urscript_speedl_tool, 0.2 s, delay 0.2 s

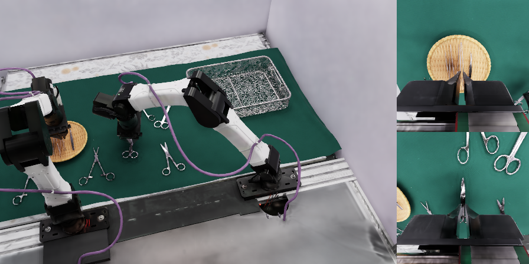R -229 971 737, -6 91 41, 100 6 1, 10. L -468 959 746, -17 90 41, 94 2 35, 7. Camera 1008, 0 78 62, 100 0 0

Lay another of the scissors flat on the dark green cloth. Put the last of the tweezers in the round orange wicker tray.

speedl(in_tool([0.002, -0.003, 0.000, -0.01, 0.00, -0.01]), a=5) # right
rq_move(255) # right
speedl(in_tool([0.002, -0.001, -0.002, 0.01, 0.03, 0.01]), a=5) # left
rq_move(255) # left
